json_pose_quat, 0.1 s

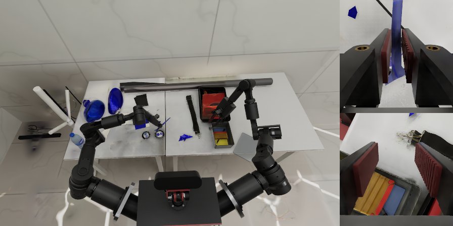R 470 -285 178, -19 40 -90, 91 41 -1, 42. L 508 98 109, 20 -29 -94, -69 -72 8, 12. Camera -163 12 1289, 55 0 -83, -3 -100 -3
{"right": {"position": [0.470, -0.285, 0.178], "rotation": [0.192, -0.532, -0.816, -0.120], "gripper": 0.042}, "left": {"position": [0.508, 0.098, 0.109], "rotation": [0.100, 0.916, -0.361, 0.147], "gripper": 0.012}}

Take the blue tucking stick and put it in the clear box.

{"left": {"position": [0.490, 0.026, 0.145], "rotation": [0.086, 0.888, -0.425, 0.153], "gripper": 0.005}}
